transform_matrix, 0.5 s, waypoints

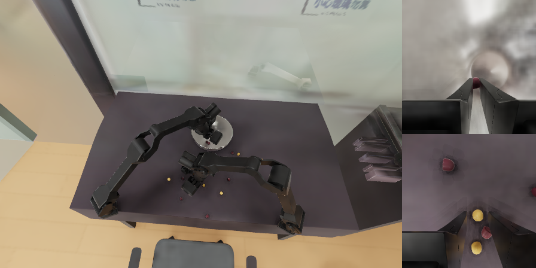R 163 14 17, 12 17 -98, 84 -54 0, 25. L 398 -12 51, 28 -17 -94, -53 -85 0, 7. Camera -193 -19 936, 56 3 -83, 8 -100 1
right matrix: 0.528 0.842 0.116 0.163 0.824 -0.540 0.173 0.014 0.208 0.004 -0.978 0.017; gripper: 0.025
left matrix: 0.800 -0.529 0.284 0.398 -0.499 -0.849 -0.173 -0.012 0.332 -0.003 -0.943 0.051; gripper: 0.007

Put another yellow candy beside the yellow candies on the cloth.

right matrix: 0.530 0.840 0.120 0.164 0.822 -0.543 0.171 0.010 0.209 0.008 -0.978 0.020; gripper: 0.008
left matrix: 0.800 -0.528 0.283 0.398 -0.499 -0.849 -0.172 -0.012 0.332 -0.004 -0.943 0.051; gripper: 0.009
